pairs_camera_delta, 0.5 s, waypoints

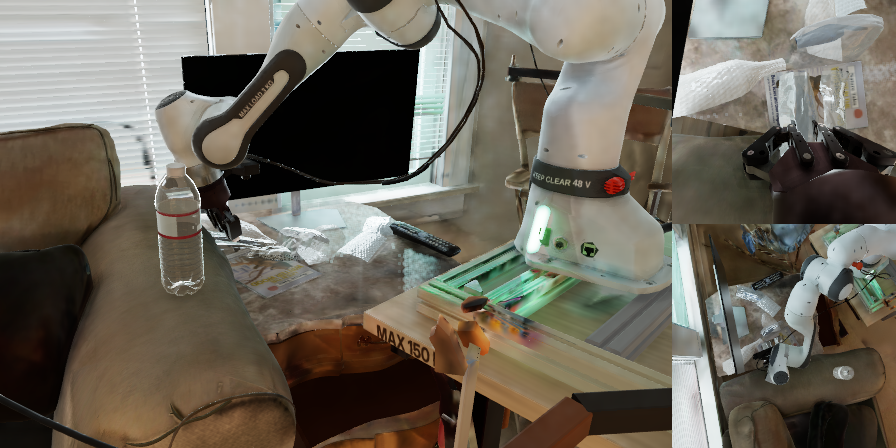R -230 42 1222, 25 82 52, 59 30 -75, 29. Camera 781, 0 -93 -36

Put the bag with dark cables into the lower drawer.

position x=+11 y=-82 z=-34 rotation rx=-0.4 ry=+0.3 rz=+0.1 grip=-29
